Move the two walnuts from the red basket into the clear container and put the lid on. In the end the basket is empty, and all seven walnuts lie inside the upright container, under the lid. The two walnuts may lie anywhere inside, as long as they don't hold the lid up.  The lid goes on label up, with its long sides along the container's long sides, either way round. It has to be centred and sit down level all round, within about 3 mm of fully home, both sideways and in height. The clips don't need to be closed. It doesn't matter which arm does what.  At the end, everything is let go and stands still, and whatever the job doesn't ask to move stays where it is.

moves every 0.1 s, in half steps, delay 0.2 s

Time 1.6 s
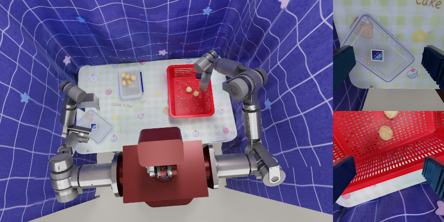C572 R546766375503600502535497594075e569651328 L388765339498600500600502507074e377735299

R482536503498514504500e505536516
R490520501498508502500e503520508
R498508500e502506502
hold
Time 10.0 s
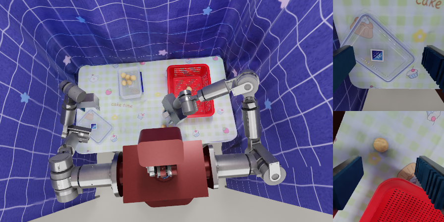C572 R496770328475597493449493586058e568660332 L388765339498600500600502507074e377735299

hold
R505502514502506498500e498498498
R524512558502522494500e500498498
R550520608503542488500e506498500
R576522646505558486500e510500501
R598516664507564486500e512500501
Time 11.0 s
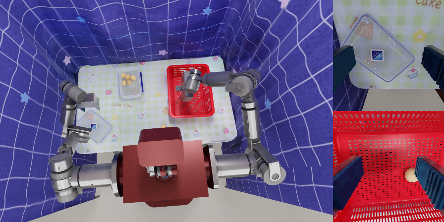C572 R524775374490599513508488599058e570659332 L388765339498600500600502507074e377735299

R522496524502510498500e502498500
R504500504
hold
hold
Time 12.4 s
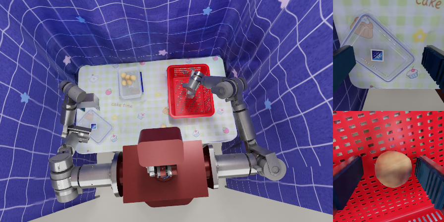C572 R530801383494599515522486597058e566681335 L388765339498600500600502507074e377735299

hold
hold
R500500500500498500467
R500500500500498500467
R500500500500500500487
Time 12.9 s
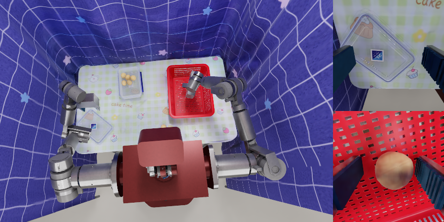C572 R530801383494599516521486597038e566681335 L388765339498600500600502507074e377735299

R500500500500500500492
R500500500500500500492
R500500500500500500492
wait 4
L512506501500506500500e506504500
L542526499498520500500e526516498
L586548496498538498500e551532494
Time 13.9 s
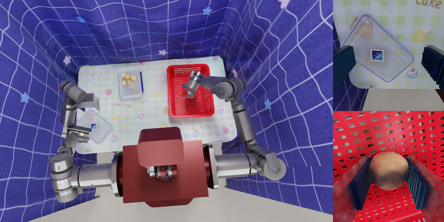C572 R530801383494599516521486597034e566681335 L389765338498600500600502505074e379736298

L627562491498554496500e573542487
L664566480501568492500e592546483
L689558472507574488500e604544472
L712544459511580483500e615540464
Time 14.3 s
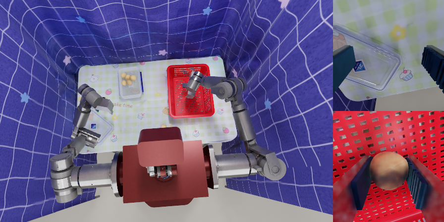C572 R530801383494599516521486597034e566681335 L414777337501600499594499467074e392742296

L722518452518580479500e619530459
L716492448522574478500e615518458
L694470450526566476500e599506461
L664456458524552478500e583500464
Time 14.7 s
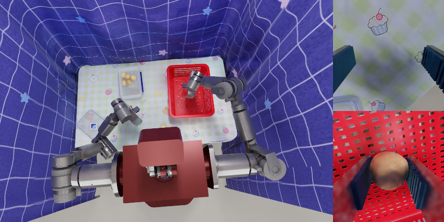C572 R530801383494599516521486597034e566681335 L454782329514599506564496424074e412749290

L625454465519538481500e566494473
L574468479513522487500e537496483
L525488492504506496500e513498493
L504498498
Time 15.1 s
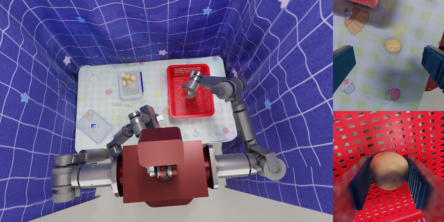C572 R530801383494599516521486597034e566681335 L488774320533593514532503405074e429749283

hold
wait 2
L502512502e494504496
L510542505e483514487
L514578505e470524476
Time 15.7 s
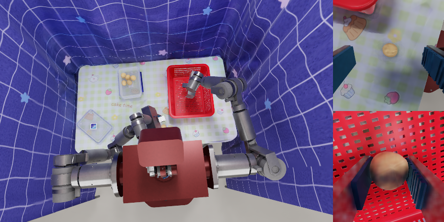C572 R530801383494599516521486597034e566681335 L488774320533593514532503405074e429750281

L512604503e460528467
L506610498e460526465
L500598496e464522467
L496564496e476514478
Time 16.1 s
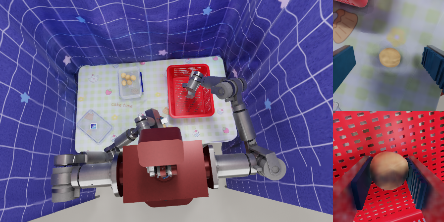C572 R530801383494599516521486597034e566681335 L491791321533593514532503405074e425753277

L498526498e489506491
L500506500
hold
hold
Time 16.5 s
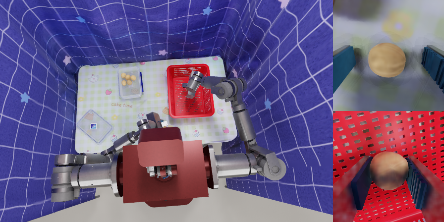C572 R530801383494599516521486597034e566681335 L491802321533593514532503405074e420756274

hold
L500500500500500500460
L500500500500500500460
L500500500500500500473
L500500500500500500486
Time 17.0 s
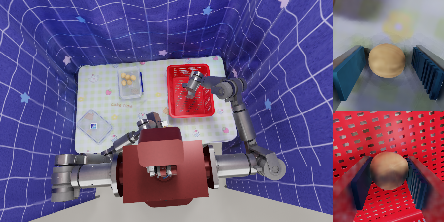C572 R530801383494599516521486597034e566681335 L491802321533593514532503405045e420756274

L500500500500500500489
L500498500500500500489
L500500500500500500489
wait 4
L493498514500496500490e497498508
L472490550496484502490e494488534
L449474595490468501490e491474566
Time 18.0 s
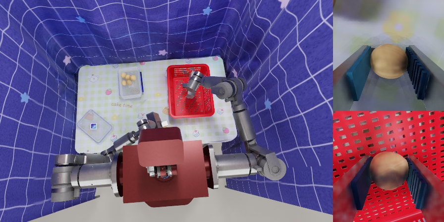C572 R530801383494599516521486597034e566681335 L490802321533593514532502405036e420754277

L437452622486458497490e490458585
L436426634486452493490e489446593
L447410622485454489490e491438590
L460400605485460483490e492434582
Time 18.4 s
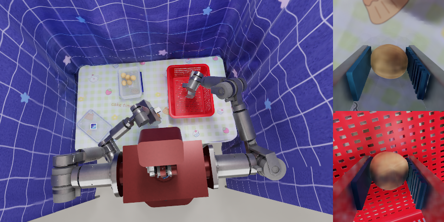C572 R530801383494599516521486597034e566681335 L477793345530594514559494419036e418748289

L474408578489468483490e492446560
L487438547495480490490e495464536
L495476518498494496490e499486512
L500496502
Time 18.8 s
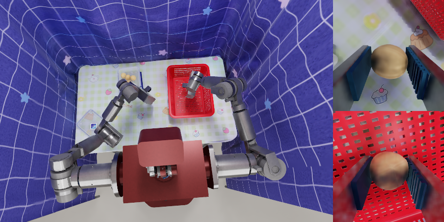C572 R530801383494599516521486597034e566681335 L471775363536592515575481436036e416738302

hold
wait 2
L487506511500498504490e487492511
L453518541501490518490e455464539
L400526575500478532490e423430563
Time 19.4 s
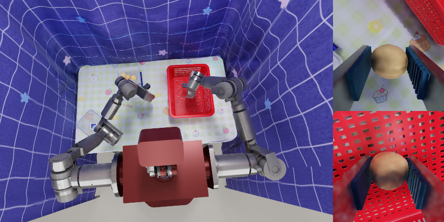C572 R530801383494599516521486597034e566681335 L471775363536592514575480437036e415734305

L347524597499466536490e409406568
L324506599502458532490e412404554
L367496568504468522490e442432530
L442498526503486508490e475474508
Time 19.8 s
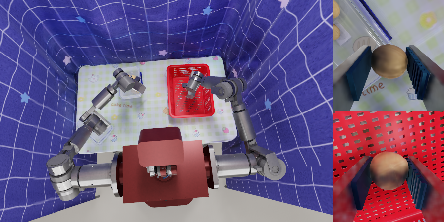C572 R530801383494599516521486597034e566681335 L447780378512598518588497453036e402722315

L490498505
hold
hold
hold
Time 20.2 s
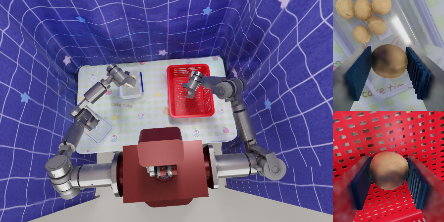C572 R530801383494599516521486597034e566681335 L434779385504598521593504463036e395716318

L502526500e506510496
L506586498e515532487
L509628491e522548480
L507606486e519540481
L503546492e511518491
L500508498
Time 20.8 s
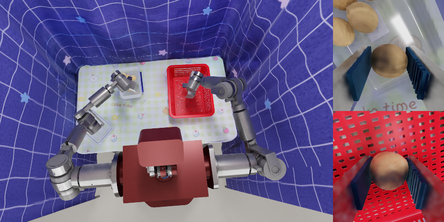C572 R530801383494599516521486597034e566681335 L436800383504598520593504463036e397721315

hold
hold
hold
L500500502500500500522
L500500500500500500522
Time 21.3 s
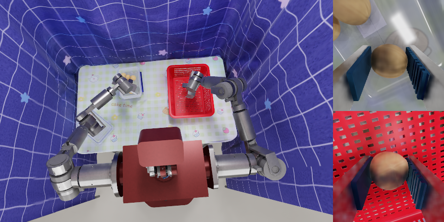C572 R530801383494599516521486597034e566681335 L436801383504598520593504463036e398723314

L500500500500500500509
hold
hold
hold
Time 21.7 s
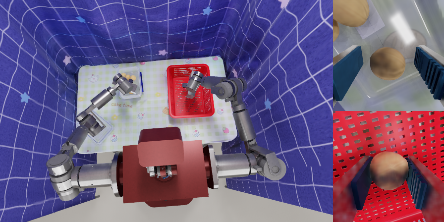C572 R530801383494599516521486597034e566680335 L436801383504598520593504463057e398723314

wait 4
R480482501502492502490e502488500
R430434503509474509490e502460498
R373374503519452513490e502428494
R338330492529436514490e503410486
R337312476535434513490e503408480
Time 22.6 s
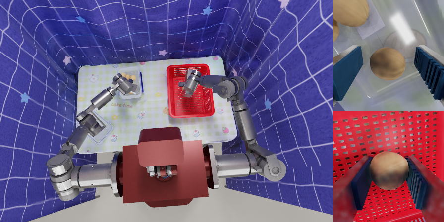C572 R520791383487597519508482598034e566675335 L436801383504598520593504463057e398723314

R366334466535442511490e504420478
R416388474525462508490e503448482
R469456490510484503490e501480492
R494492498
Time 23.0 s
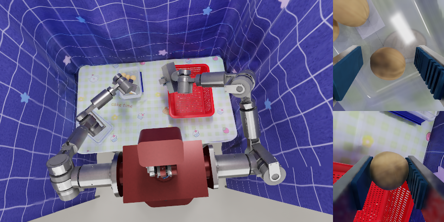C572 R487754377466588532467456584034e566659331 L436801383504598520593504463058e398723314

hold
hold
hold
R499556436486494495490e493522508
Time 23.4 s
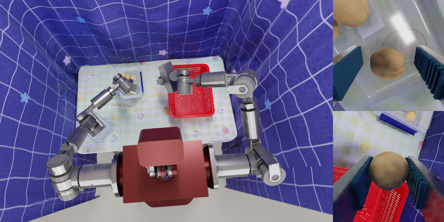C572 R487753377465588532465456583034e566659331 L436801383504598520593504463058e398723314

R500658285457480485490e477572518
R501624324465482487490e481558515
R513612288461478487490e477570510
R521602273459476487490e479574509
R514554367477484492490e486544503
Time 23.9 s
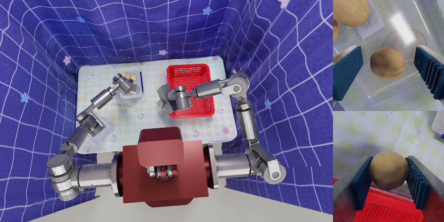C572 R488779339471596504452482586034e563668333 L436801383504598520593504463058e398723314

R501508480
hold
hold
hold
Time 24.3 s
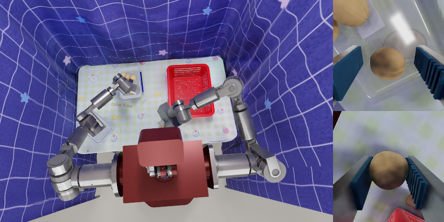C572 R490786320475596491445494583034e560678334 L436801383504598520593504463058e398723314

R496532502e490524499
R492596499e474572496
R494608494e472582494
R499556490e486542495
R498510498
hold
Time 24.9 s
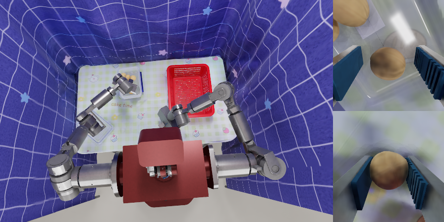C572 R489802320476597491445494583034e557686333 L436801383504598520593504463058e398723314

hold
hold
R500500500500500500525
R500500500500500500525
R500500500500502500510
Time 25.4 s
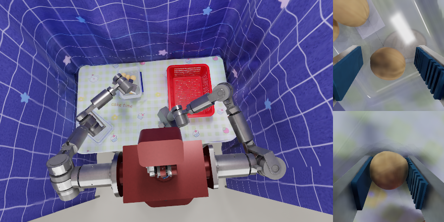C572 R489803320476597491445494583048e557687333 L436801383504598520593504463058e398723314

hold
hold
hold
hold
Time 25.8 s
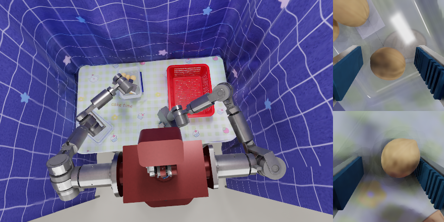C572 R489803320476597491446494584058e557687333 L436801383504598520593504463058e398723314

hold
hold
hold
hold
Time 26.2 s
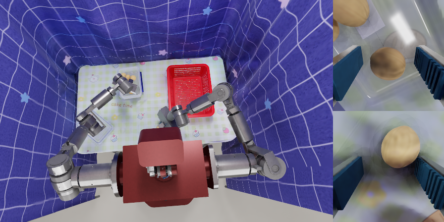C572 R489803320475597491446494584058e557686333 L436801383504598520593504463058e398723314

hold
R504486506e504486502
R515446519500500496500e514452505
R528402528500500494500e526414504
R536380525502498494500e532392498
R535388513502496494500e531400490
R522424504e519434489
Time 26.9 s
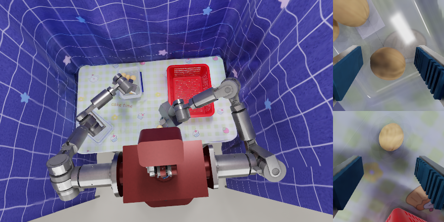C572 R493788324478597492445495584058e560676334 L436801383504598520593504463058e398723314

R508470501e506474494
R504494500
hold
hold
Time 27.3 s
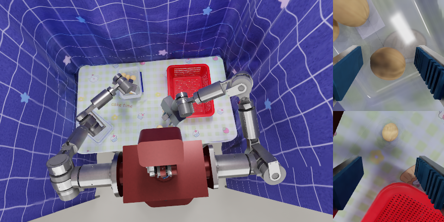C572 R496775326480598493444495583058e564662332 L436801383504598520593504463058e398723314

hold
R517496511502498494500e500490496
R559480542505498486500e507456486
R605454570510498479500e520420471
R627428579512502477500e527400458
